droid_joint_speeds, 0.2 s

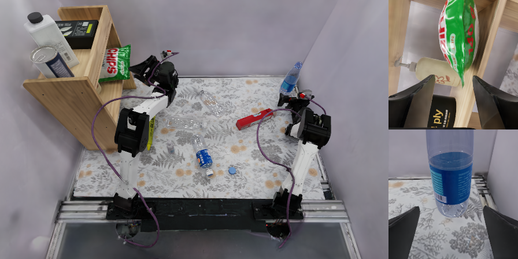R joints -22 144 71 83 -21 4, 577 -469 66, 99 -1 15, -1 -100 0, 89. L joints -20 127 100 33 -75 80, 538 300 275, 56 83 3, 23 -13 -96, 56. Camera -167 29 961, 51 1 -86, 0 -100 -1

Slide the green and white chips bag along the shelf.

[0.00, 0.00, 0.00, 0.00, 0.00, 0.00, 0.02, 0.04, 0.03, 0.10, -0.16, -0.01, -0.05, 0.00]
